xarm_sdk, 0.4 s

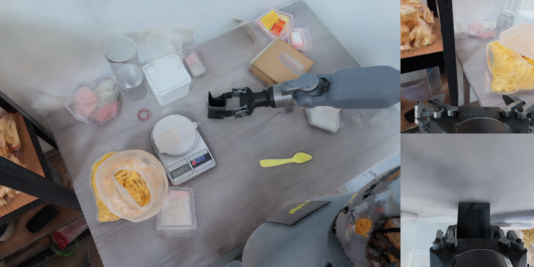R 502 -113 40, 47 80 -38, -86 51 0, 55. L 297 461 104, 75 -29 -60, -36 -93 0, 103. Camera 127 163 951, 32 -18 -93, -49 -87 0
right.set_servo_cartesian([501.5, -113.0, 40.5, 179.7, 67.7, -120.7])
right.set_gripper_position(454)
left.set_servo_cartesian([297.3, 461.4, 103.9, 180.0, -53.3, -20.9])
left.set_gripper_position(850)

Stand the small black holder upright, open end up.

right.set_servo_cartesian([501.5, -113.5, 40.1, 179.9, 67.8, -120.5])
right.set_gripper_position(378)
